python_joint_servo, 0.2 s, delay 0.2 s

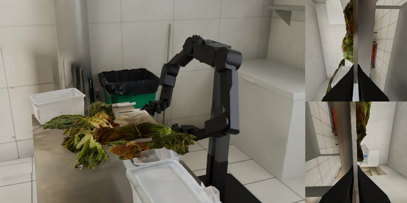R joints -12 51 80 -74 47 -59 33, 348 -306 3, 98 22 0, 0 -2 100, 7. L joints 17 -32 -85 84 -65 35 -60, 344 103 3, 98 -19 -1, -1 -1 -100, 7. Camera 987 1685 833, -32 -88 -34, -94 34 0
right.servo_j([-0.218, 0.889, 1.404, -1.289, 0.826, -1.037, 0.576])
right.gripper.move(0.007)
left.servo_j([0.290, -0.564, -1.478, 1.462, -1.143, 0.604, -1.043])
left.gripper.move(0.007)

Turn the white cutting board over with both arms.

right.servo_j([-0.274, 1.023, 1.447, -1.470, 0.699, -0.910, 0.475])
right.gripper.move(0.000)
left.servo_j([0.349, -0.655, -1.503, 1.652, -0.996, 0.470, -0.955])
left.gripper.move(0.000)
